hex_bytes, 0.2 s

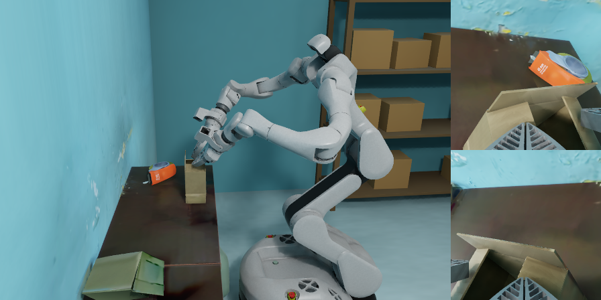R -135 681 1792, -46 66 -60, -42 43 80, 0. L -127 680 1693, -56 66 51, 27 -44 86, 0. Camera 854, 0 34 94, 100 0 0

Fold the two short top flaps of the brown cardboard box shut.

7BA81884F800800800FFF7C57EA850800800800FFF
